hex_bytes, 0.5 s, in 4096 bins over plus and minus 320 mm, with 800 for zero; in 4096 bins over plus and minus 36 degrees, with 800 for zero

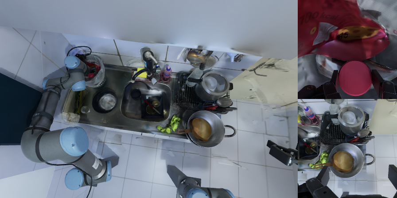R 437 508 1, 5 87 49, 99 1 -12, 88. L -442 1018 512, -5 97 25, 95 -3 32, 53. Camera 1312, 0 96 29, 100 0 0

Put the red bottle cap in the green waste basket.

8008008008008008000008167F9714800800800472
